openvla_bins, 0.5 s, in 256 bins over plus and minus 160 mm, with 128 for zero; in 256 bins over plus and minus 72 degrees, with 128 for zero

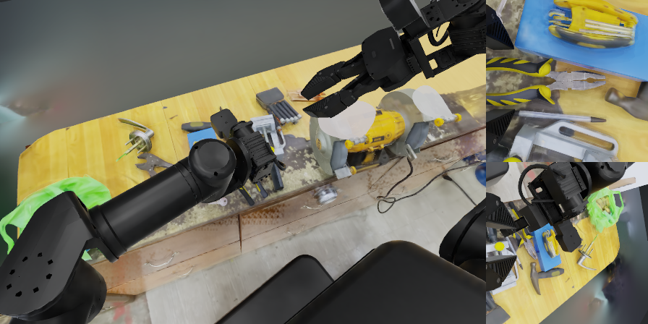R 131 -117 534, -69 32 65, 0 -90 45, 36. L 5 47 736, -5 38 92, 85 -47 24, 76. Camera 701, 0 -44 -90

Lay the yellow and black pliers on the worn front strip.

128 128 128 128 128 128 80 129 129 131 128 128 128 179
